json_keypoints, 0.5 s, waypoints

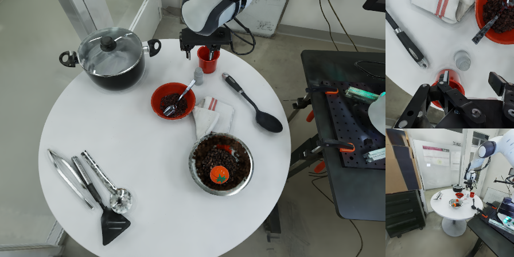R 576 -239 141, 1 0 -100, 100 7 1, 66. Camera 573 337 718, 2 -45 -89, -100 -5 0
{"arm": {"points": [575.1, -239.0, 260.7, 533.0, -242.2, 140.5, 618.6, -236.6, 141.0]}}

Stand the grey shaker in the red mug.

{"arm": {"points": [578.8, -243.7, 256.0, 535.7, -246.6, 136.0, 621.8, -240.2, 136.0]}}
